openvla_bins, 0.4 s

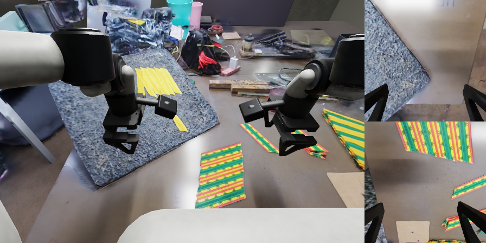R 232 39 445, -1 71 71, -3 -71 71, 89. L -120 34 441, 1 70 71, 1 71 -70, 89. Base. Camera 594, 0 -70 -71

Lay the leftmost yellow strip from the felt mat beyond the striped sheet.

128 128 128 128 128 128 252 128 128 128 128 128 128 252 144 126 128
